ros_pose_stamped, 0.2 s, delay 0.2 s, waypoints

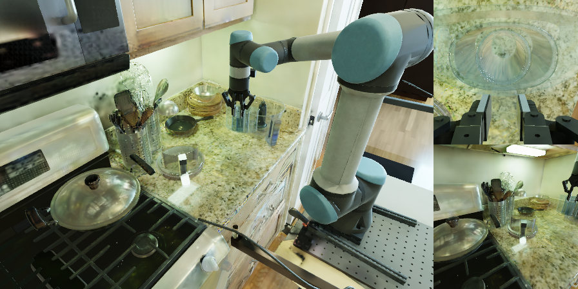R 491 -44 218, -1 0 -100, -95 -31 1, 21. Camera -47 757 755, 51 -63 -59, -78 -63 0
pose: {position: {x: 0.4907, y: -0.0442, z: 0.2181}, orientation: {x: 0.809, y: -0.588, z: -0.004, w: 0.003}}
gripper: {position: 0.0211}

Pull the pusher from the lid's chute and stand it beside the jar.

pose: {position: {x: 0.4805, y: -0.0794, z: 0.1267}, orientation: {x: 0.804, y: -0.595, z: -0.001, w: 0.004}}
gripper: {position: 0.0000}
